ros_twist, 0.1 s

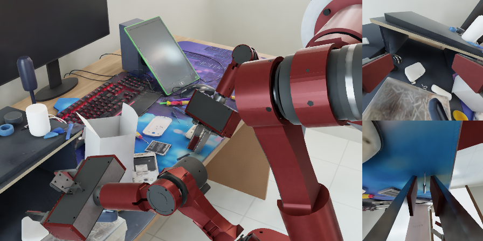R 389 -22 17, 21 53 -82, -93 36 0, 19. L 467 432 147, 93 3 -38, 14 -95 28, 92. Camera -88 859 716, 44 -73 -52, -86 -51 0

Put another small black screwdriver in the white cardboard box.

right_twist: {linear: {x: 0.000, y: 0.000, z: 0.000}, angular: {x: 0.00, y: 0.00, z: 0.00}}
right_gripper: {position: 0.000}
left_twist: {linear: {x: 0.000, y: 0.000, z: 0.000}, angular: {x: 0.00, y: 0.00, z: 0.00}}
left_gripper: {position: 0.092}
